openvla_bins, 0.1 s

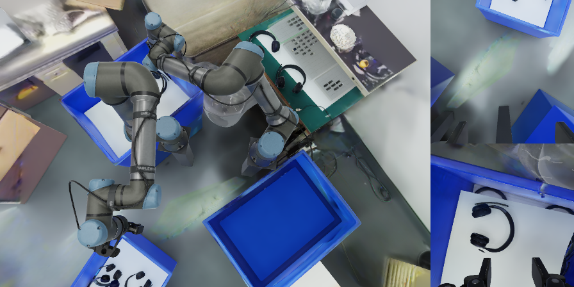R -316 -495 1418, -11 17 98, 83 55 0, 45. L -349 323 1012, -1 23 97, -96 -26 6, 87. Camera 1375, 0 -24 -97

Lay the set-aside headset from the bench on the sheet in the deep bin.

150 114 124 127 131 134 130 128 128 128 128 128 128 255
